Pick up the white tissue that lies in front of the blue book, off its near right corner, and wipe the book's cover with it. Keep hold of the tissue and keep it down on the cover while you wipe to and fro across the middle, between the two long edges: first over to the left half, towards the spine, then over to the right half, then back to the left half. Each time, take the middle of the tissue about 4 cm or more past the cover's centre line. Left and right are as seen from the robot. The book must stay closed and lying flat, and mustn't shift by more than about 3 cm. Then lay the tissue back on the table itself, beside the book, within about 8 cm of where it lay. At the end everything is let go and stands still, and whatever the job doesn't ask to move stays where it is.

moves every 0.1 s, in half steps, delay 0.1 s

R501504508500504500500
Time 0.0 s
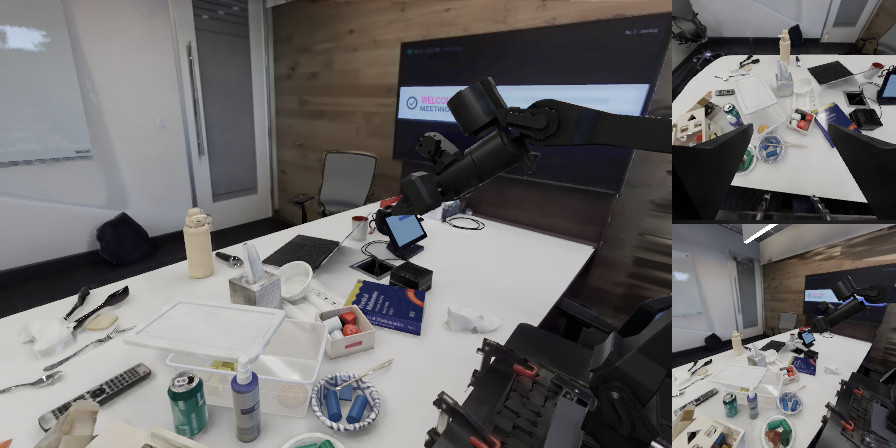C520 R533544396443566549566501575086

R503514534496512498500
R508530566492524497500
R517544601490538497500
R529562626488548497500
R547578646486558497500
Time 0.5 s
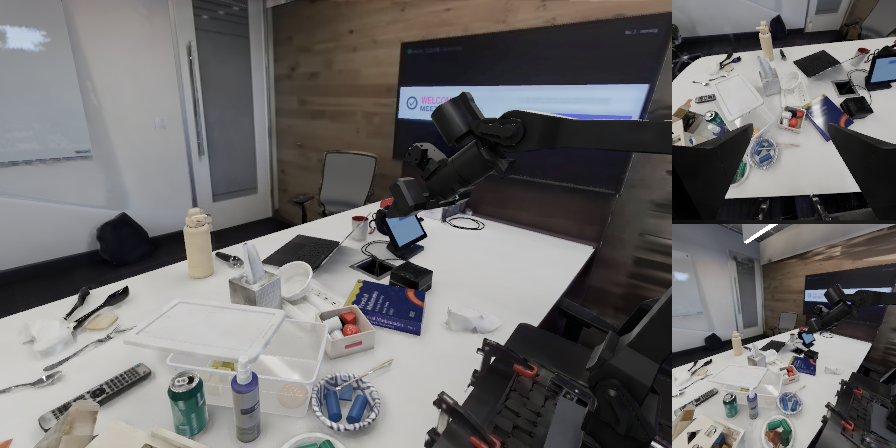C520 R535552411454570555579504561086

R570596658486564497500
R594612660486568497500
R620628656486572497500
R643638644488574499500
R661648622488574499500
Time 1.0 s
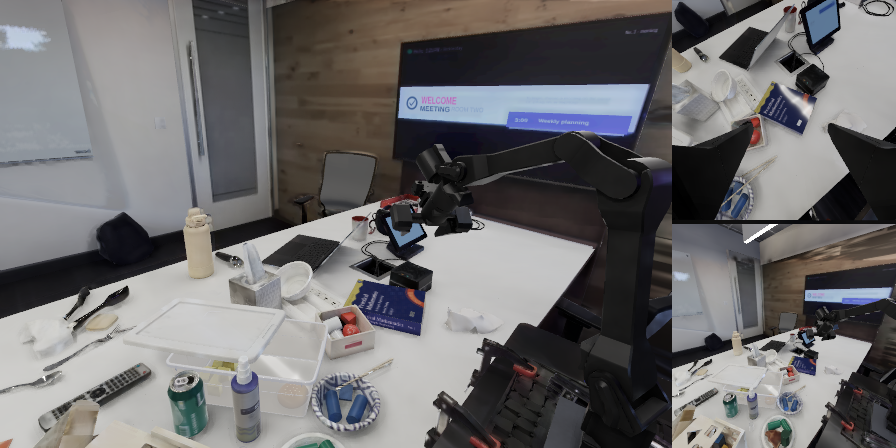C520 R562584453496579561600505500086

R669648598490572499500
R671644571492566497500
R662636544494560497500
R647620523494552497500
R621600509496544498500
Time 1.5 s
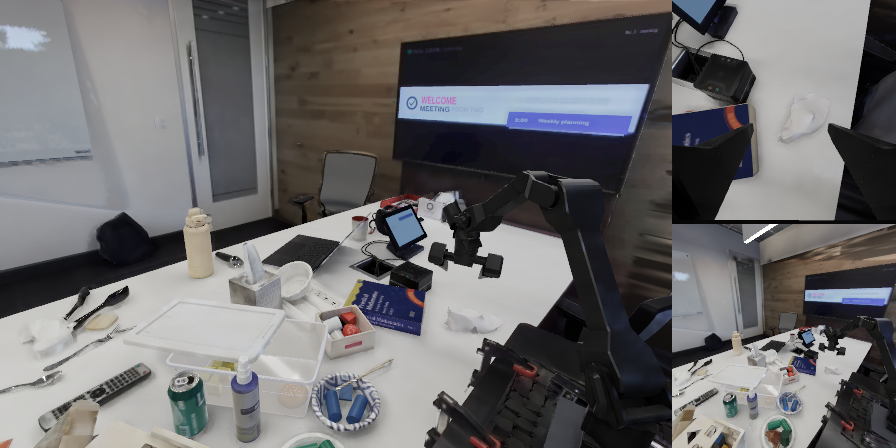C520 R604621469529583547585500447086

R590574500498532498500
R552544497500518498500
R522514500500508500500
R504500502
hold
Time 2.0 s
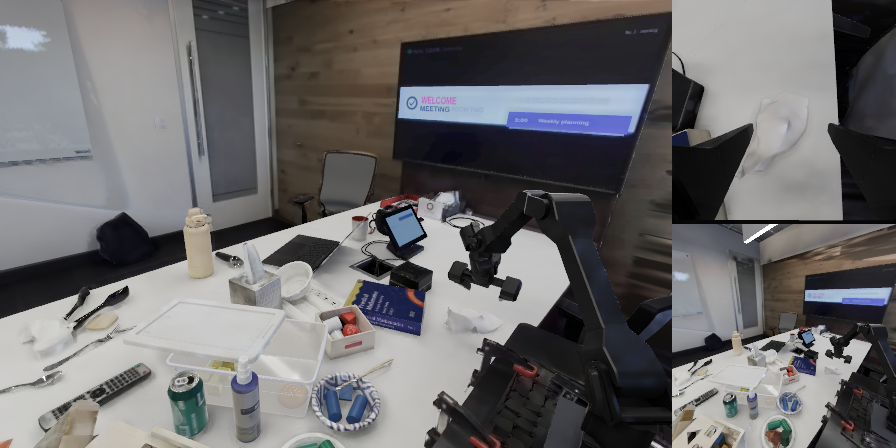C520 R616631468537584540576498434086

hold
hold
R503512508
R508550521
R513592531500498500500
R517616533
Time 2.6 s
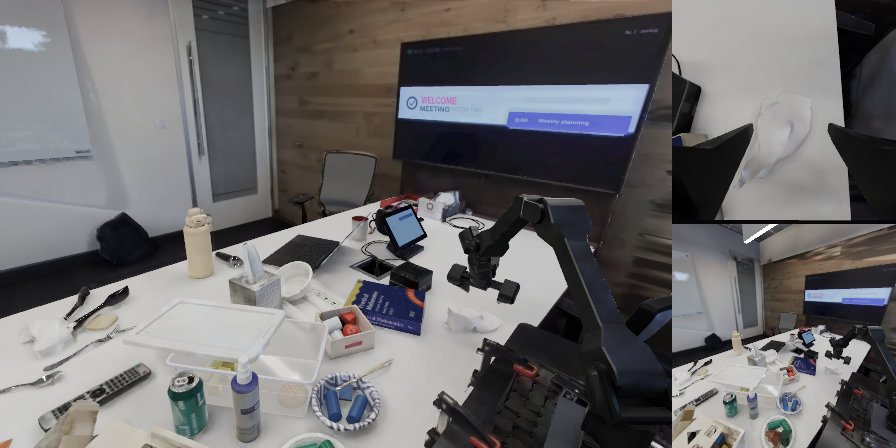C520 R617640471537584541575499434086

R516612525
R512576517
R503534506
R500506504
R498498502
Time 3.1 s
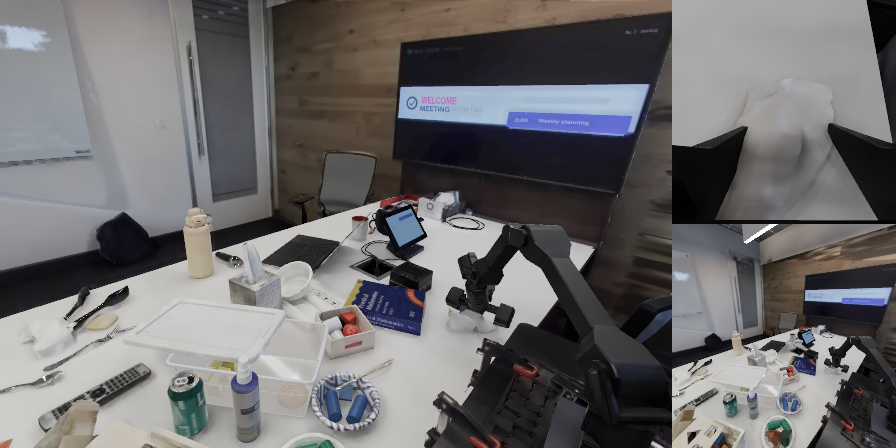C520 R620657474537584540576498435086

hold
hold
hold
hold
R502500500500498500460
R500500498500498500460
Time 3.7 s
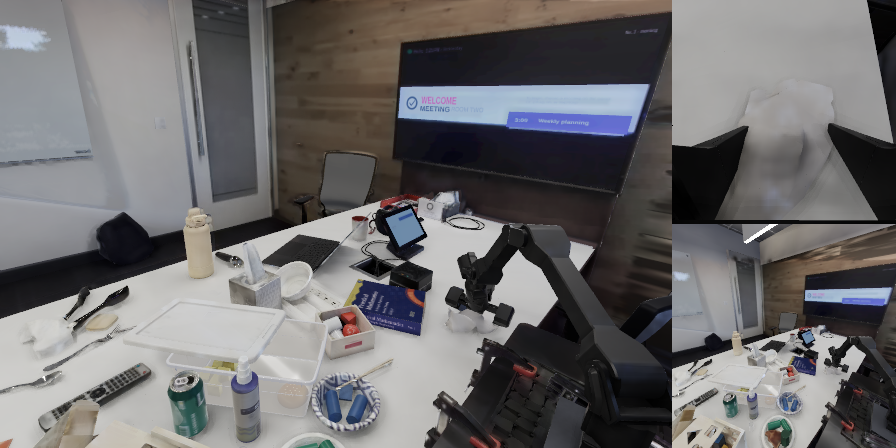C520 R619657474537584541576499435078

R500500500500500500460
R498500502500500500460
R500500500500500500472
R502502498500500500480
R500500500500500500483
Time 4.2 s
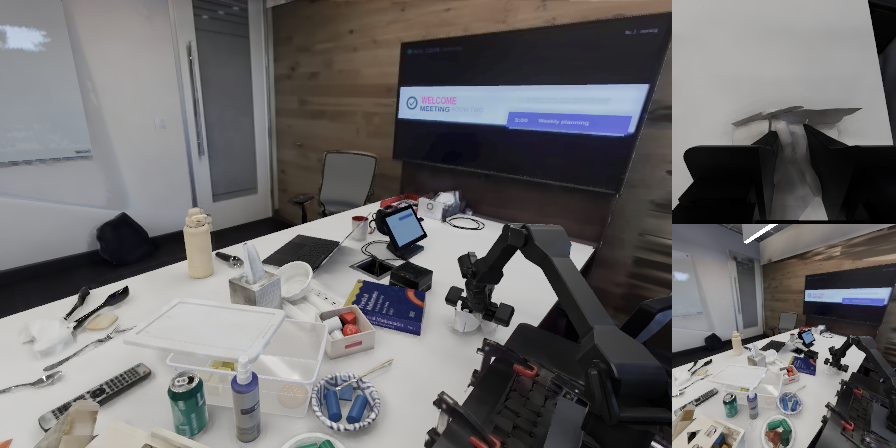C520 R619657474536584541576499435018

R500500500500500500483
R500500500500500500483
hold
hold
R500478500
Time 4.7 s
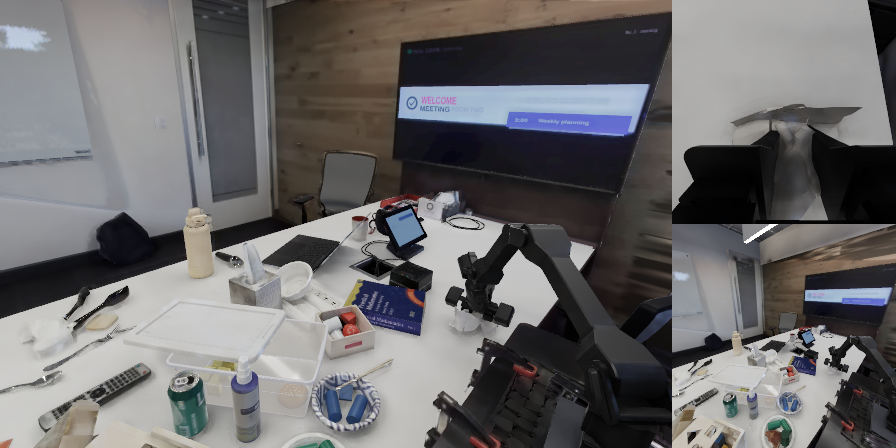C520 R619657474536584541576499435018

R500456500
R496426500502492498490
R490404503506484497490
R474396506508474495490
R457396508509466493490
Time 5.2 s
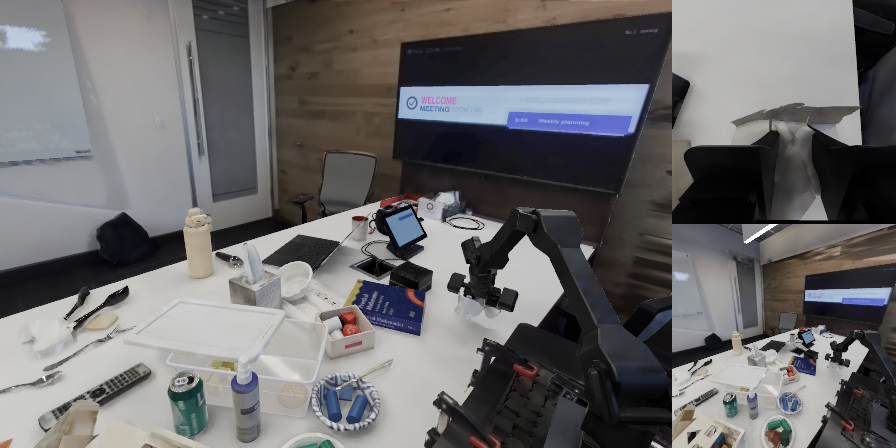C520 R618639475533582546582499443018

R436406508509462493490
R422412509510460495490
R411422510510460497490
R405430512510460497490
R442460507506478497490
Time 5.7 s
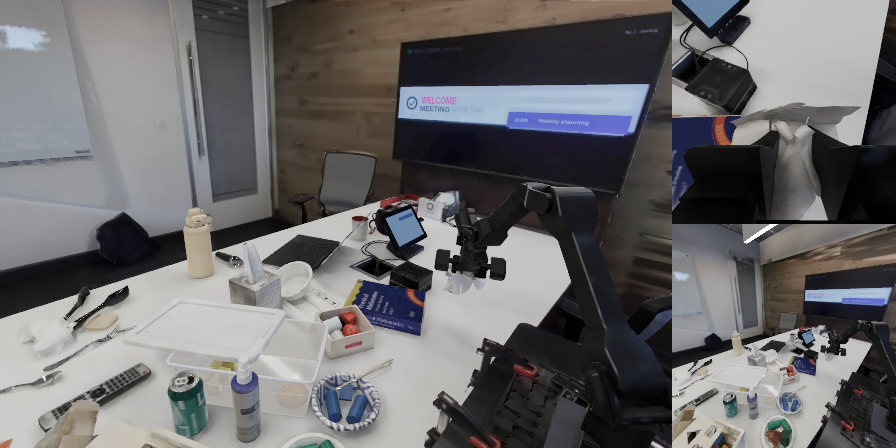C520 R600619478519577561595499470018

R480486502502492500490
hold
hold
hold
hold
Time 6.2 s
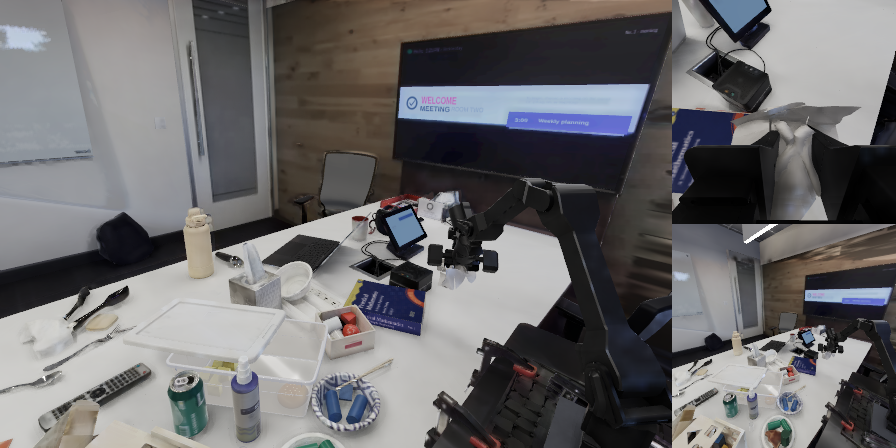C520 R596616478516576563597499477018

hold
R487502511502496500490
R455508536504480502490
R415518564506460503490
R379526581510444505490
R357528581514436505490
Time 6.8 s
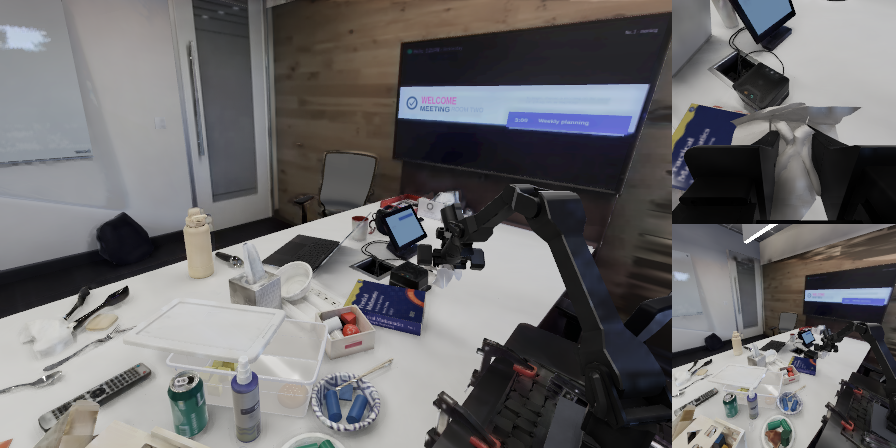C520 R581620489498573568600502500018

R353532569518434502490
R362528550520438500490
R389522534518450500490
R431512518512470501490
R472506506504488502490
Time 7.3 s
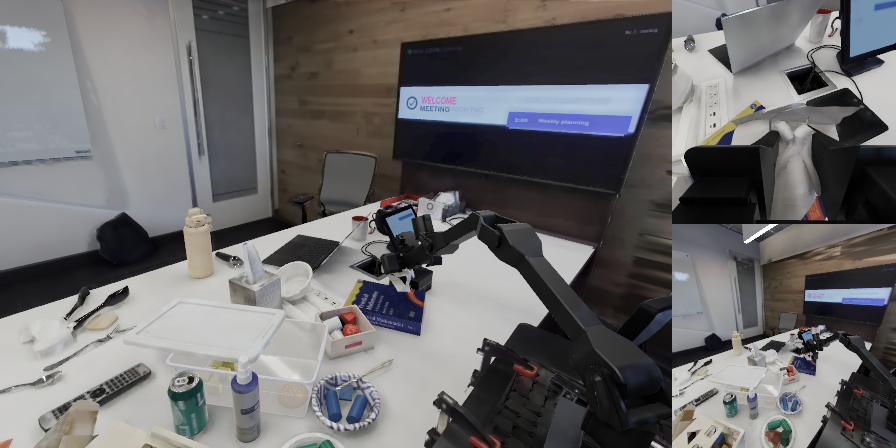C520 R550627500464564568589502546018

R496500502
hold
hold
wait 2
R497522490
R495568466
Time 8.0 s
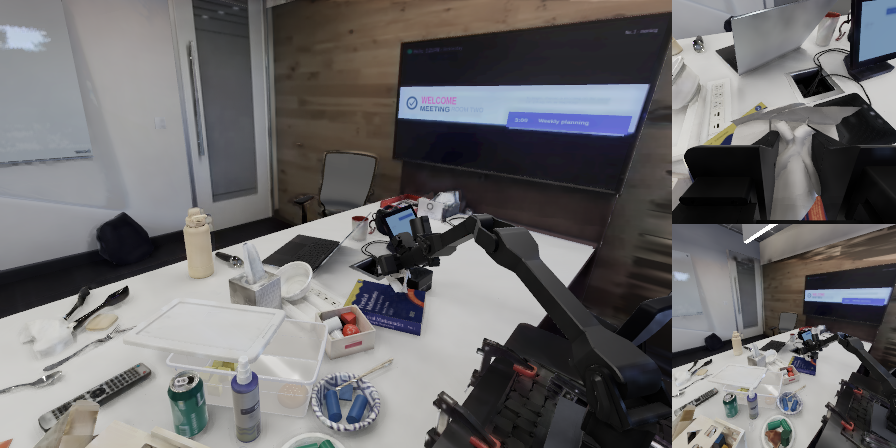C520 R550628500463563568589502546018

R495604440
R495590442
R499542470
hold
R502506498
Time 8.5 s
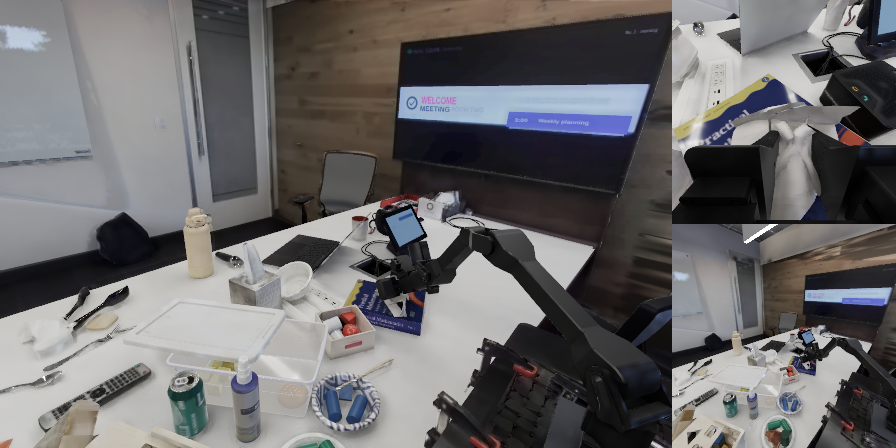C520 R549642490463562569588501547018

R502504498
R502504498
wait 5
R497504492
R493508485
R490506477
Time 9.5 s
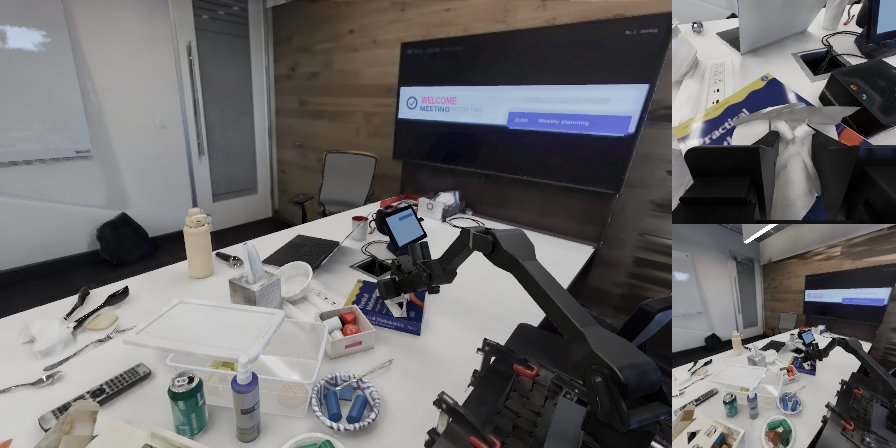C520 R549642489463562569589501546018

R486504473
R486504475
R486504475
R485504471
R485504471
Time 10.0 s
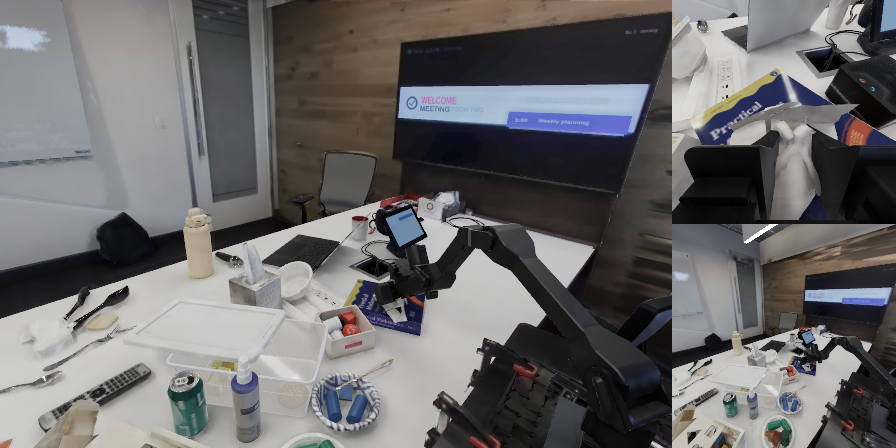C520 R546643484463562569589501546018

R488500475
R486500473
R486498475
R490498483
R493498489
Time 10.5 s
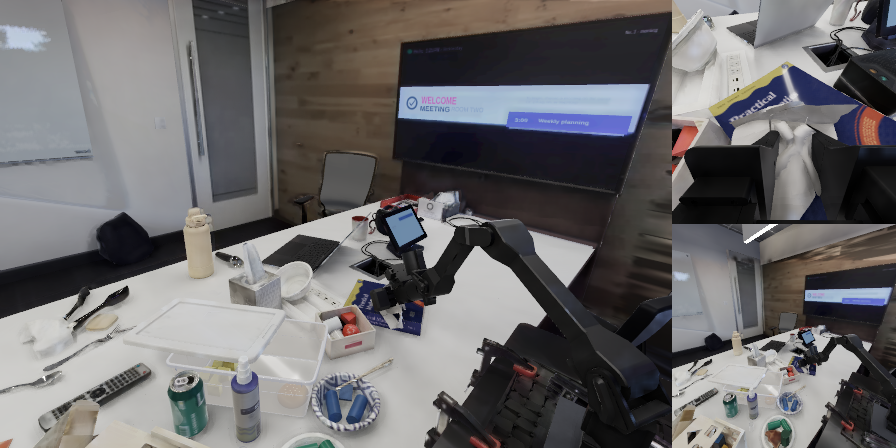C520 R543644477464563569589501546018

R498498502
R503496514
R508494523
R508494527
R511494529
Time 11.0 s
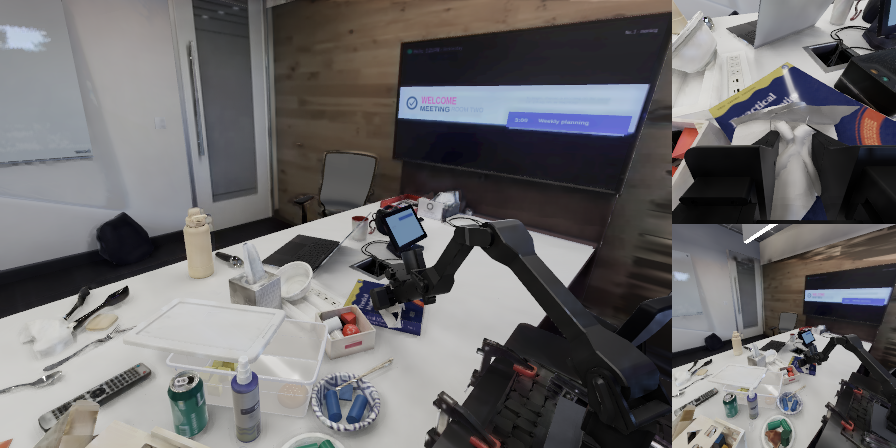C520 R544643480463563568589502546018

R508496527
R511496529
R508496527
R511496529
R513496529
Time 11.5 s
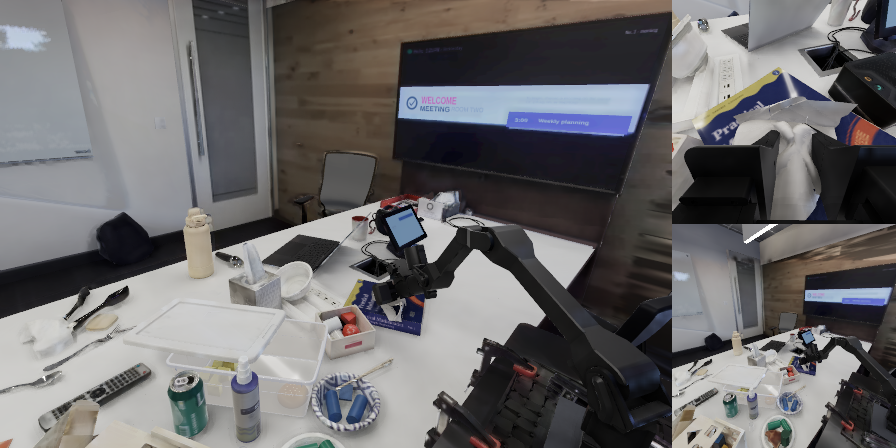C520 R546643486463563568589502546018

R513494529
R510496527
R509496529
R511494529
R513494529
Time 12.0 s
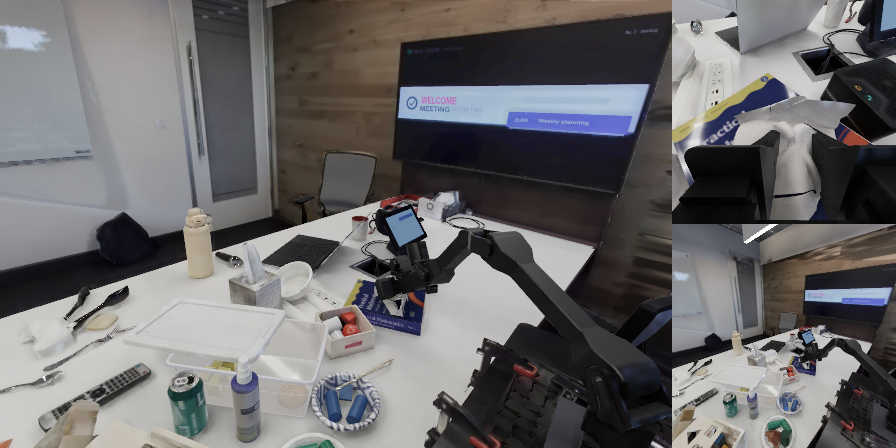C520 R549643493463563568589502546018

R511494529
R509496529
R511496529
R512494527
R510494527
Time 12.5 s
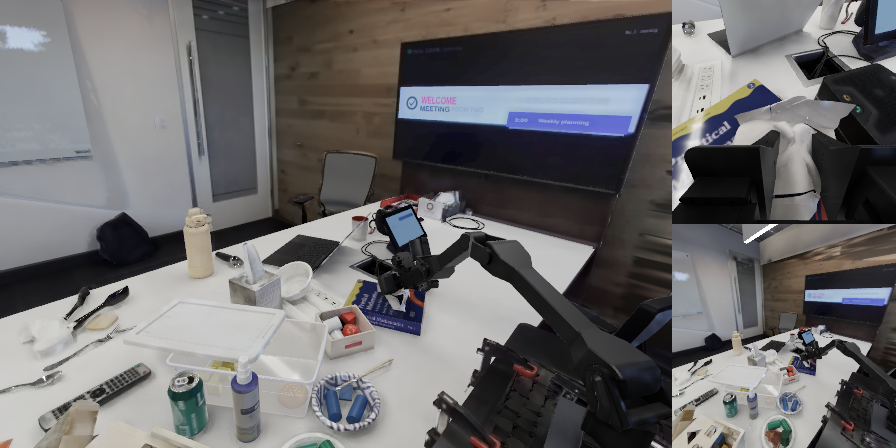C520 R552643499463563568589502546018

R511494529
R511494529
R508496521
R507498515
R502496502
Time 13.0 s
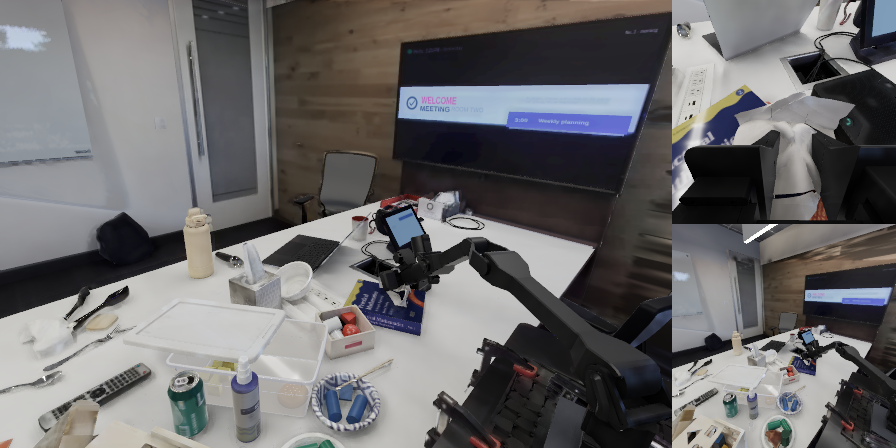C520 R553643504462563567588503547018

R497498490
R494500480
R490500475
R488500475
R488498475
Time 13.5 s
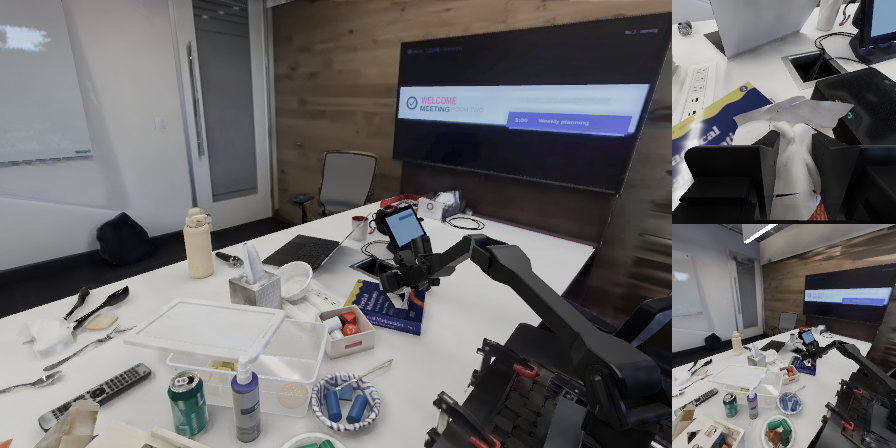C520 R552643500463563568589501546018

R488500473
R488498475
R488498475
R488498475
R490498475
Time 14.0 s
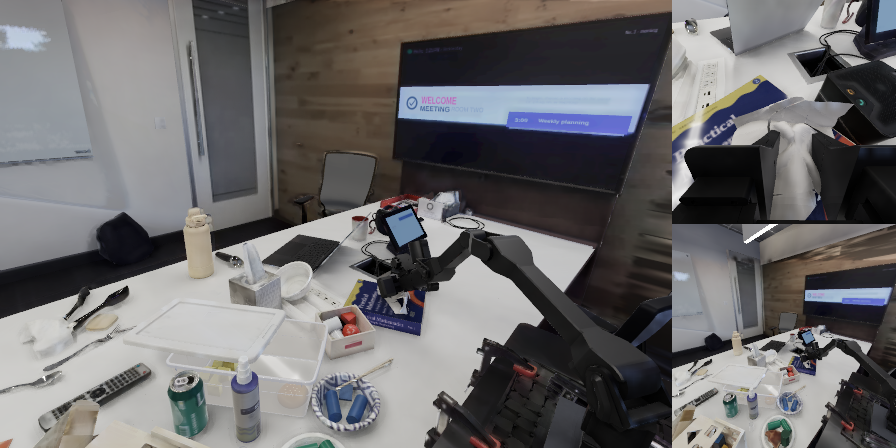C520 R550643493464563568589501546018

R486498475
R486498475
R486496475
R488498473
R490498477
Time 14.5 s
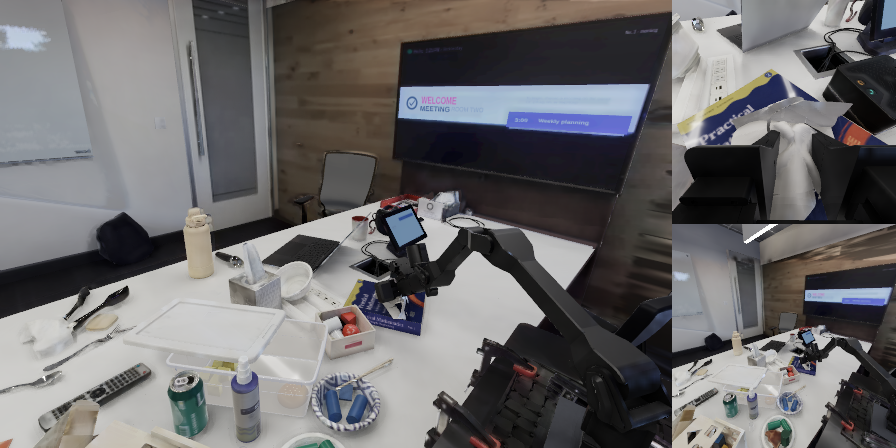C520 R547643488463563568589501546018

R488498475
R488496475
R486498475
R488496477
R486496475
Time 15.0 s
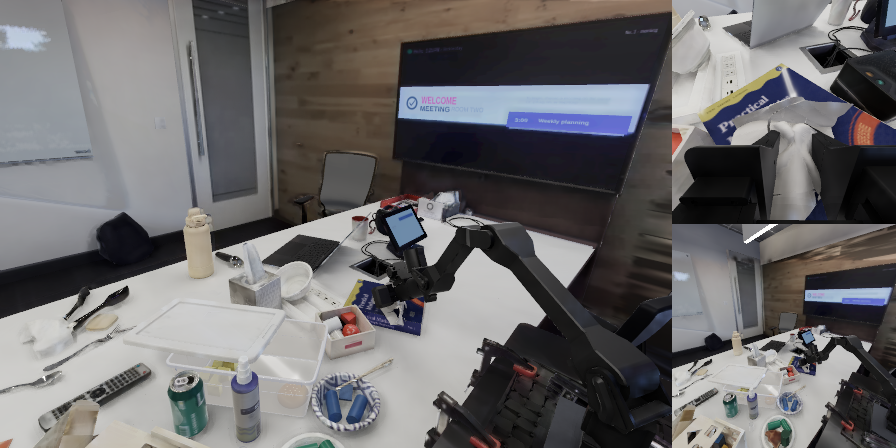C520 R545644481464563568589501546018

R488498475
R490498481
R493496489
R495474494
R498450500
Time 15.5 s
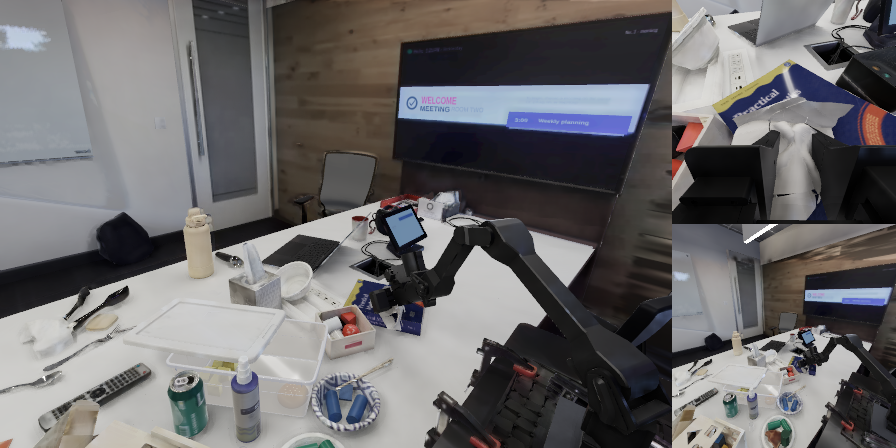C520 R543644476464564568589501546018

R510420501500508500490
R522398500500516498490
R548398496496526498490
R568402492494534499490
R583418487494538499490
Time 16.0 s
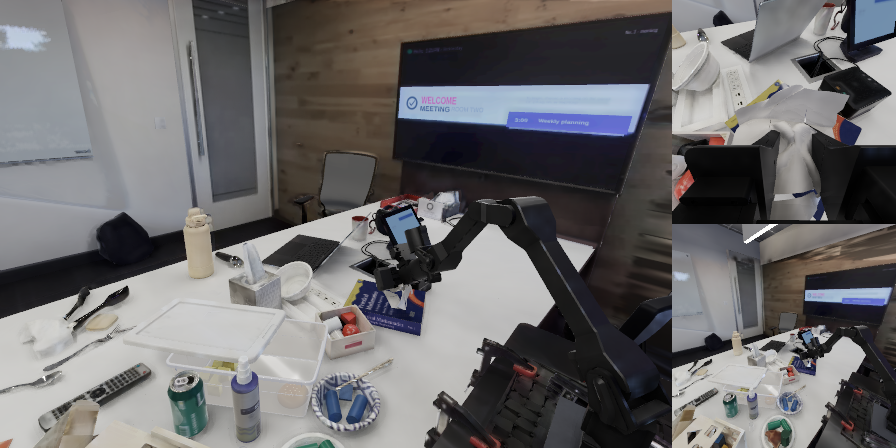C520 R549624475474566570594501535018

R593428486494540499490
R555456491498524500490
R518482498500508500490
R498496500
R498494502
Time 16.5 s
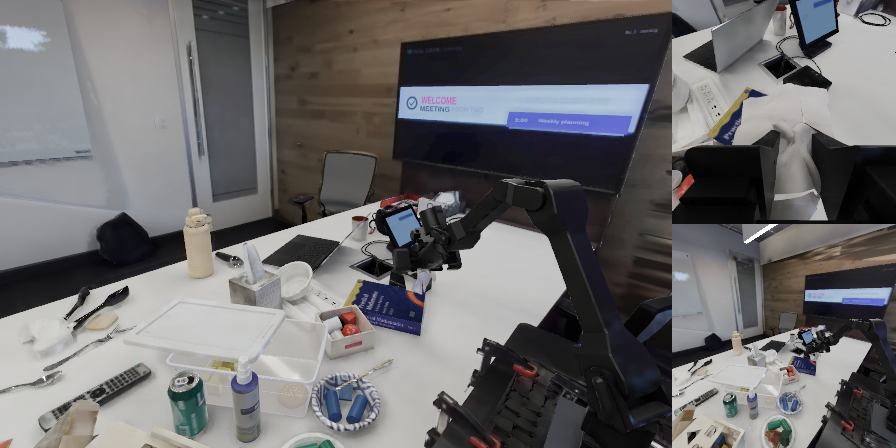C520 R563613473490569572599500514018

R500494504
R498494502
R498494502
R498496502
R500496502
hold
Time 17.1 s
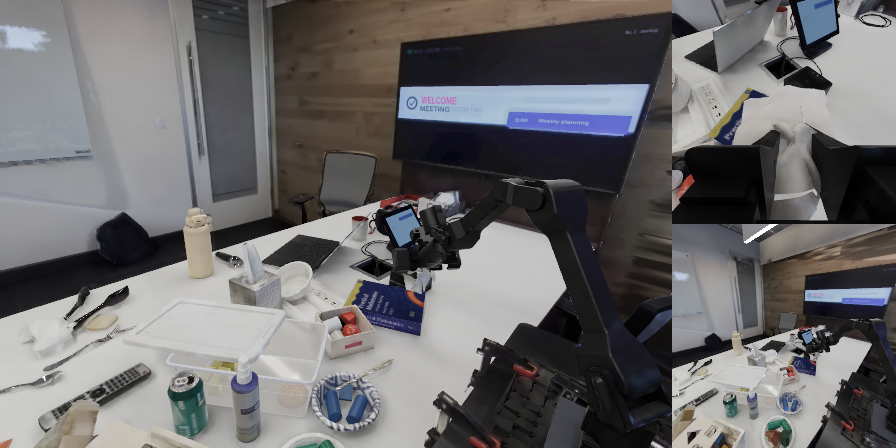C520 R563613473490569572599500514018

hold
hold
R535516513498512500490
R618552544496538500490
R718598563494568501490
R780622552494588501490
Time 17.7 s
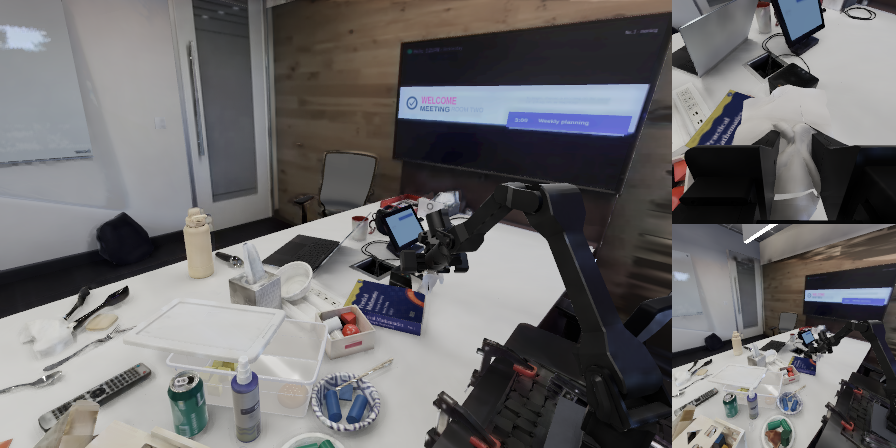C520 R578619479501570572600500498018

R765616519494582501490
R681582498496556500490
R578534497500524500490
R514506499
hold
